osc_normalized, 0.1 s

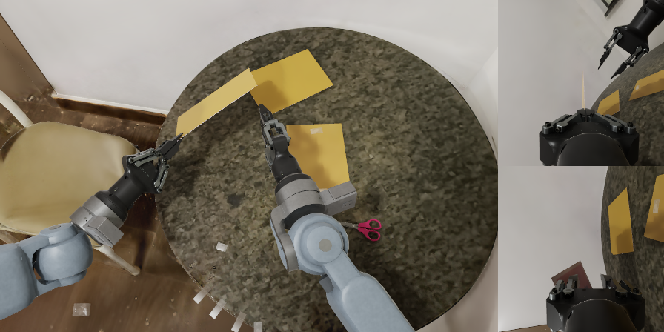R 595 10 154, 90 35 -25, -23 -9 -97, 42. L 540 165 149, 83 -55 -4, -43 -59 -68, 3. Camera 151 0 910, 41 3 -91, 8 -100 0

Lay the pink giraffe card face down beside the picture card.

[-0.037, 0.023, 0.013, 0.004, -0.011, 0.005, 0.18, 0.048, -0.057, 0.005, 0.191, -0.093, -0.023, 1.00]
